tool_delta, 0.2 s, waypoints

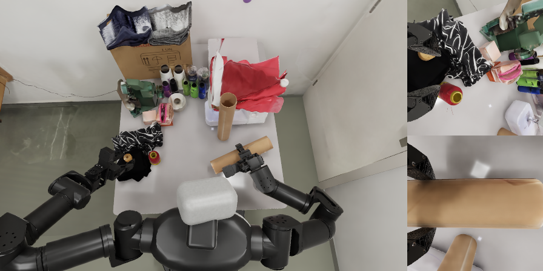R 196 1266 345, -5 91 42, -42 -40 82, 72. L -360 1170 304, 32 74 59, 88 0 -48, 52. Camera 1337, 0 94 33, 100 0 0

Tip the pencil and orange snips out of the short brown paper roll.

R516519498483495499460 L500500500500500500501
